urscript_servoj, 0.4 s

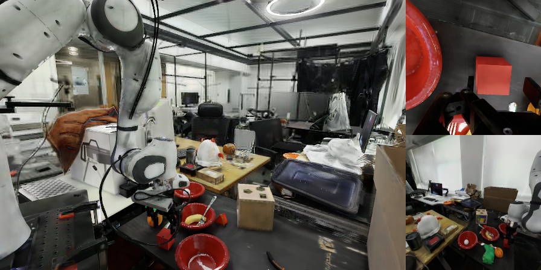R joints 3 45 -1 -138 -11 182 -19, 419 37 67, -4 1 -100, -53 85 3, 69. Camera 164 -563 564, 57 80 -21, 82 -58 1
servoj([0.0485, 0.7940, -0.0128, -2.4028, -0.1988, 3.1798, -0.3316])
rq_move(57)

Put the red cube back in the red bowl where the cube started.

servoj([0.0710, 0.8941, -0.0376, -2.3469, -0.2019, 3.2490, -0.3374])
rq_move(55)
